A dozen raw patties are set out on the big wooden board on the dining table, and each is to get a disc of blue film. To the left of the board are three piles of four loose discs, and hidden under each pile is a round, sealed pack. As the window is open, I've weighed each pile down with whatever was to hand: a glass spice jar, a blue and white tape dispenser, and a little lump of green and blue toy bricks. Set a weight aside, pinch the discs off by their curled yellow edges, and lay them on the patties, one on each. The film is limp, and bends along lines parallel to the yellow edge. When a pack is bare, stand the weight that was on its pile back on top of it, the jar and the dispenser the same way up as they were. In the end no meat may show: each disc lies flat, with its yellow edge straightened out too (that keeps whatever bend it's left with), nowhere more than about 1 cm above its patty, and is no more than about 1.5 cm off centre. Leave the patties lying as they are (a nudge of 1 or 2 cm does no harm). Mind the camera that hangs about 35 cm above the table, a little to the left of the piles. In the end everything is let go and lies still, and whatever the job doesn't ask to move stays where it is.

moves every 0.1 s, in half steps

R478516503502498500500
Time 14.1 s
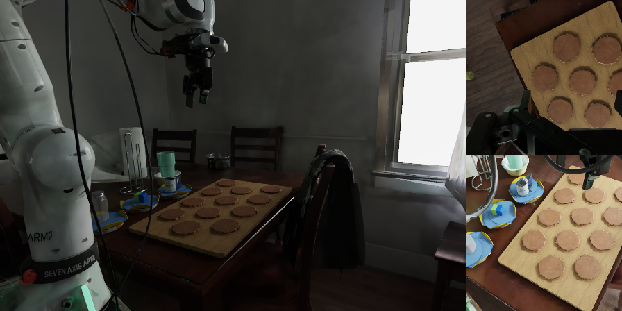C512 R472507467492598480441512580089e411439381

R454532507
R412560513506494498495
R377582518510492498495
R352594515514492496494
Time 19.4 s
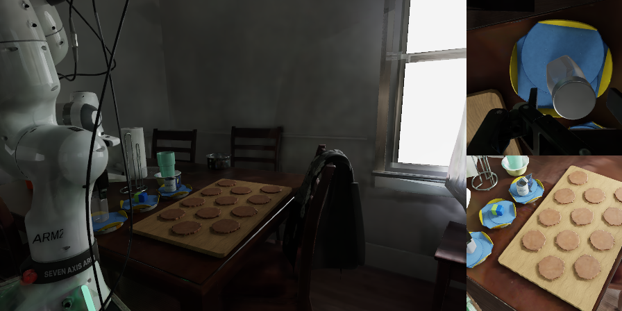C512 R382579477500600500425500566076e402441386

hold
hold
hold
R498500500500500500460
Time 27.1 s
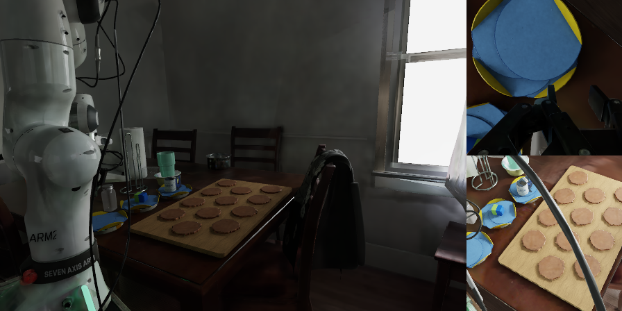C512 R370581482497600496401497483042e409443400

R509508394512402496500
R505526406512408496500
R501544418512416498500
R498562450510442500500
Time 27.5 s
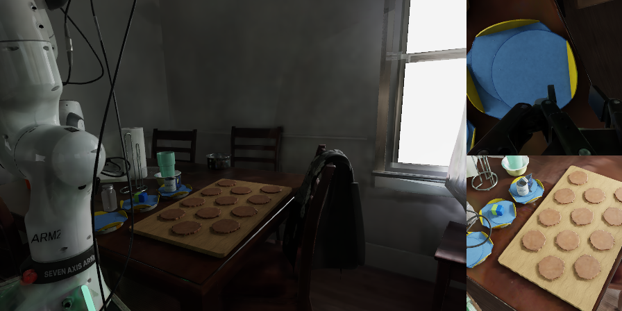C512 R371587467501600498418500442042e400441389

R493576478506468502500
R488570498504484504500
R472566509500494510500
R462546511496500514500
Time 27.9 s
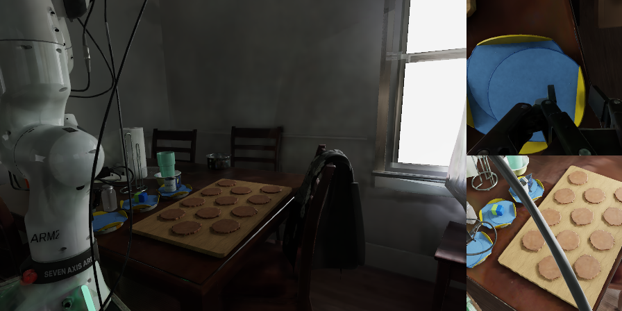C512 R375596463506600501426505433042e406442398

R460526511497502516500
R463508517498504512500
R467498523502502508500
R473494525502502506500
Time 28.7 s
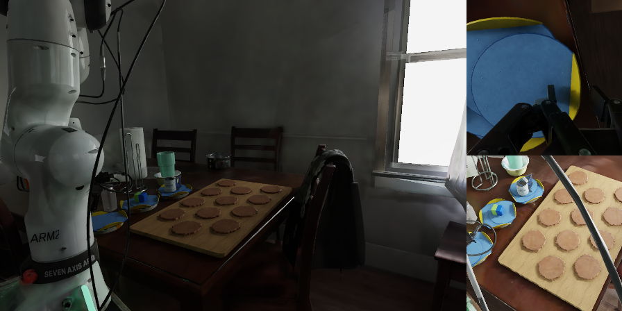C512 R370598465500600500425500434042e412444406

R498502500
hold
hold
hold
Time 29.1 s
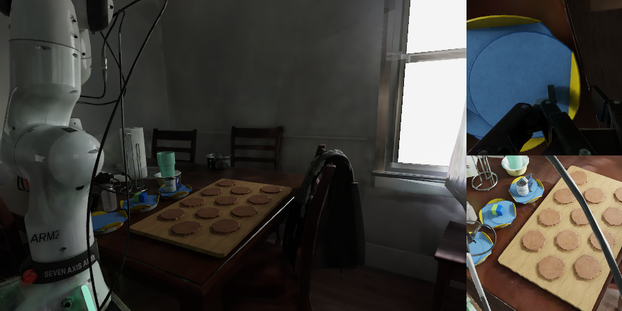C512 R370599466499600499425499434042e413444407

hold
hold
R502498498502500498460
R502498498502500498460
R502498500502500498462
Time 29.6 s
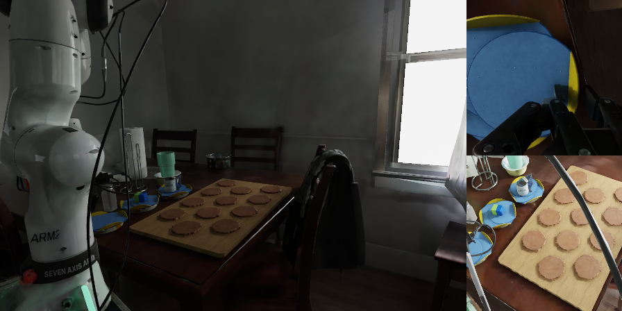C512 R369599465499600499425499434023e412444407

R504498500502500498472
R504498500502500498482
R504498500502500498493
R504498500
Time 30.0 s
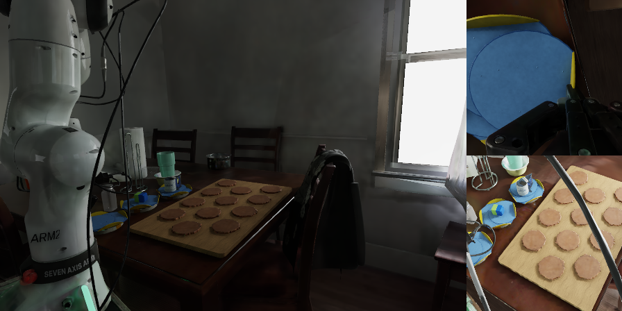C512 R370599465500600500425500434002e412444407

R504498500
R504500498
hold
hold
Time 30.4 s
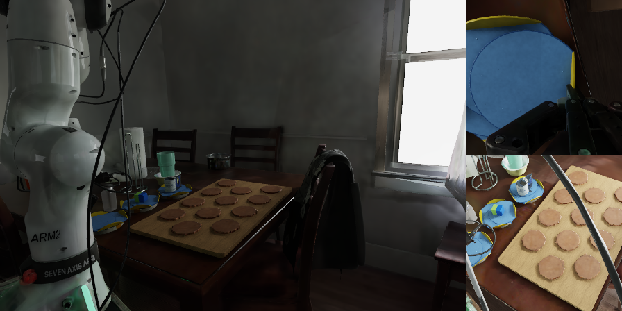C512 R370599465500600500425500434002e412444406

hold
hold
R504474506
R508450510
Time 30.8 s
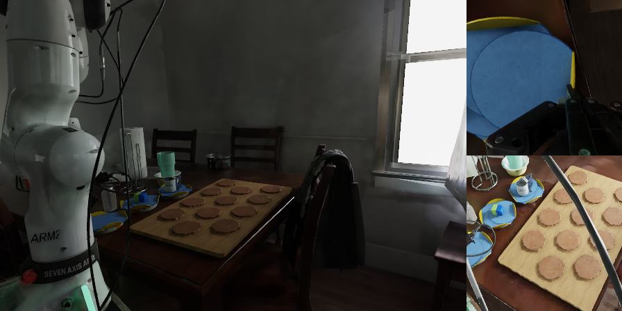C512 R370598466499600500424499435002e410444403

R523406521
R543372527500496496498
R561346534502496492498e383498298
R563326540502496494498
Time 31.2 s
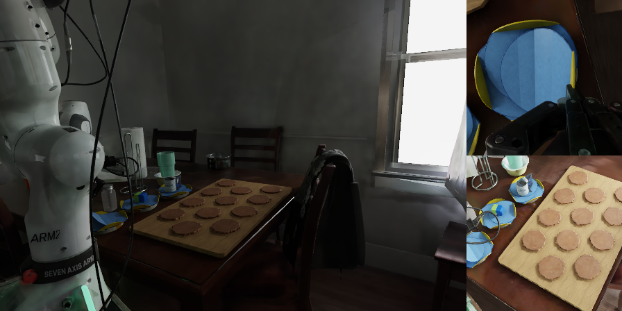C512 R377583471500600500423500437002e398441385

R587350523502504494498
R610384502498514494498
R635438478494526494498
R649476461492532494498
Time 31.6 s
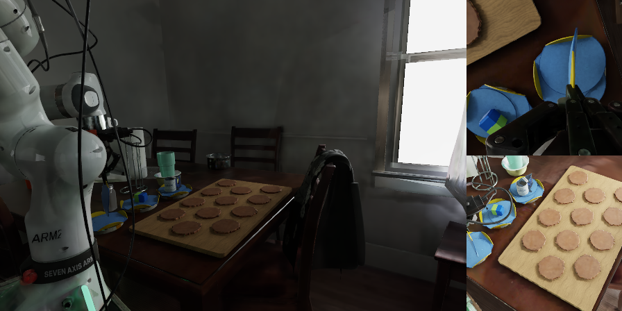C512 R394565474507600503417507445002e390444367

R661502451490536492498
R666512447490538490498
R668512447492538488498
R666510449494540486498
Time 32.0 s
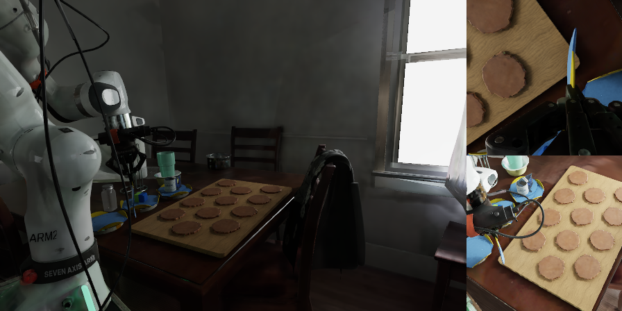C512 R419565468513599500408512463002e386445365

R666508451496542486498
R667508455498542486498
R667510459500542486498
R667512461500542486498
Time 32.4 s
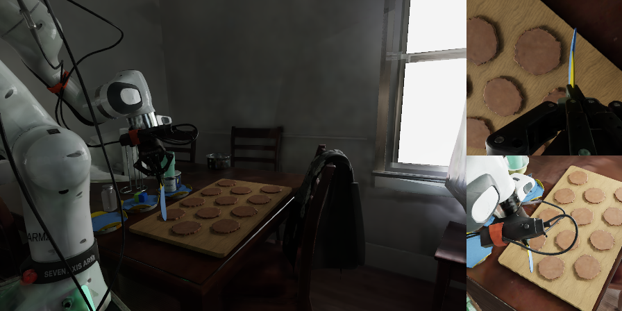C512 R445565462521598497403521484002e384446370

R667514461502542486498e528484575
R665518463502540488498e545480583
R663522465504540490498
R661526467504540490498
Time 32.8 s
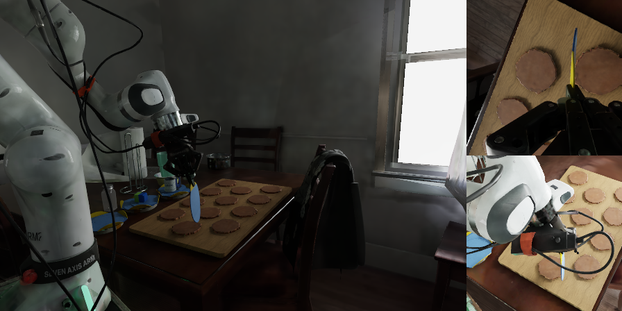C512 R471564455531595495405532506002e385445379

R621534480504538494498
R582542495504532496498
R518550513502520496498
R473552525500510496498
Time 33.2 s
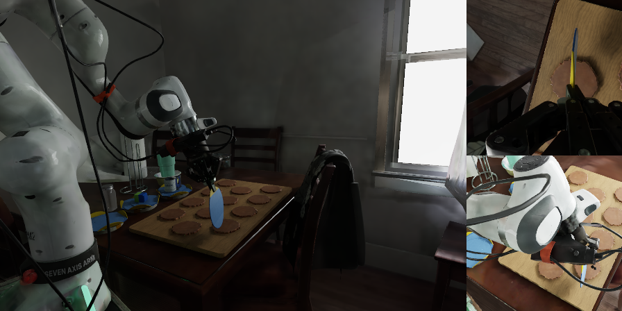C512 R484568453536593493410537522002e391443388

R435552528496504492498
R417552527494502488498
R409552521491502484498
R408552517491502480498
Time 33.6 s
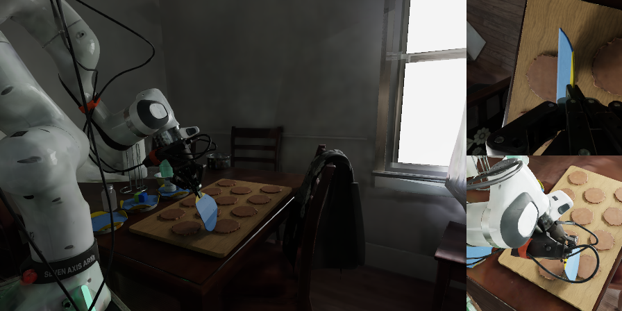C512 R471575458542590491412543522002e388445390

R416552513493500480498e461518523
R424552510493500480498e467518527
R436554510493500484498
R444556512494502488498
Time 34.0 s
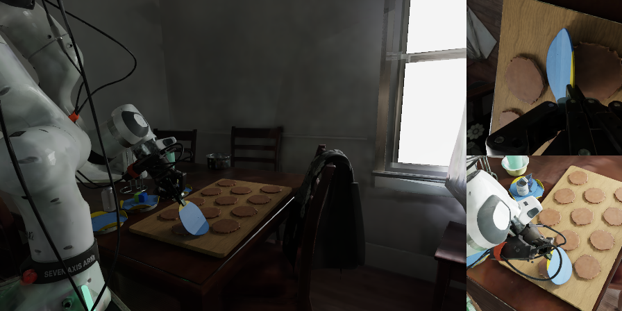C512 R458582459551585489417552521002e381448392

R456550513496502492498
R465542519
R477530521
R483522523
